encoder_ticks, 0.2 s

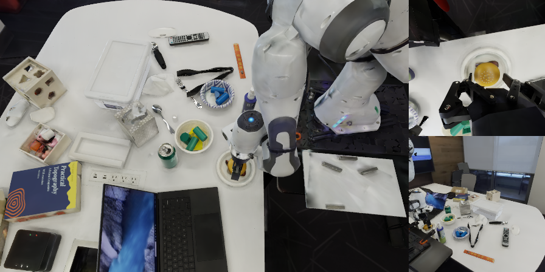R joints 25 45 8 -147 27 193 13, 322 177 33, 0 1 -100, 16 99 1, 86. Camera 416 544 994, 4 -45 -89, -100 -8 0
2335,2563,2138,378,2350,4246,2202,86

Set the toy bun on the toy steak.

2344,2534,2133,363,2357,4230,2204,85
